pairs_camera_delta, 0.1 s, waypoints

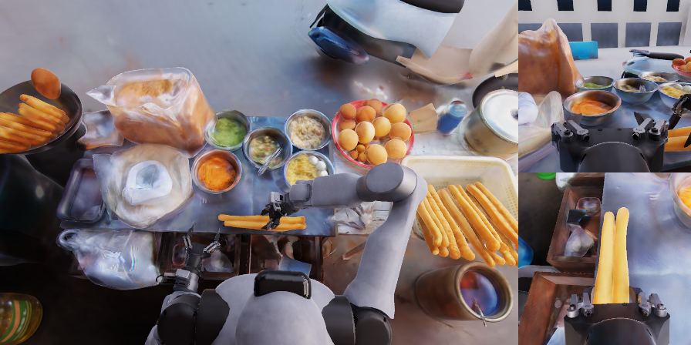R 12 208 1256, -49 44 75, -4 -87 48, 59. L -194 200 1109, 19 -75 63, 98 18 -9, 90. Camera 1264, 0 -44 -90

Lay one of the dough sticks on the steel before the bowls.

R: position x=+1 y=+2 z=+6 rotation rx=+0.1 ry=-0.7 rz=+0.4 grip=-4 | L: position x=+0 y=+0 z=+0
